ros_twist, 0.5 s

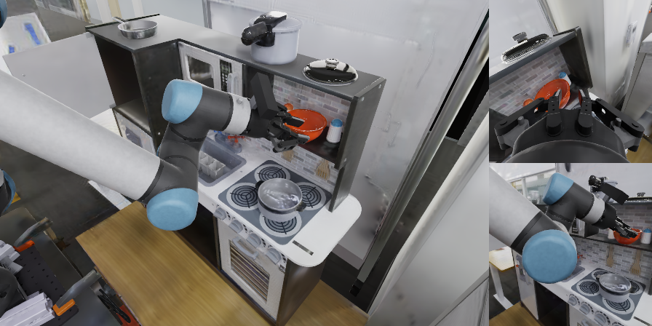R 645 -374 275, 79 -44 -43, -60 -72 -35, 38. Camera 142 -620 628, 60 48 -64, 63 -78 0

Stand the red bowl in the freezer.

twist: {linear: {x: 0.035, y: -0.019, z: -0.019}, angular: {x: 0.00, y: 0.00, z: 0.00}}
gripper: {position: 0.038}
